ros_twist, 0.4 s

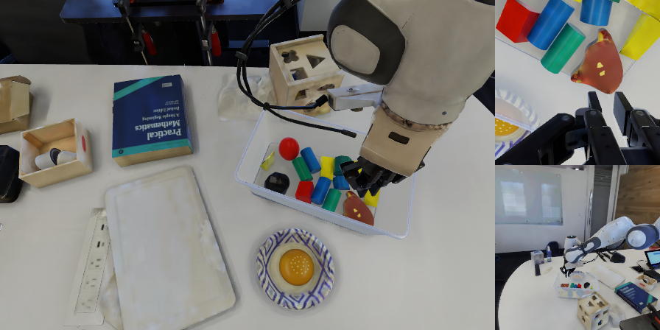R 682 428 126, 14 4 -99, -14 99 2, 19. Camera 868 215 598, -45 -2 -89, 0 100 -2

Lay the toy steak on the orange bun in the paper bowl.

twist: {linear: {x: -0.007, y: 0.002, z: -0.026}, angular: {x: 0.01, y: 0.01, z: 0.01}}
gripper: {position: 0.019}
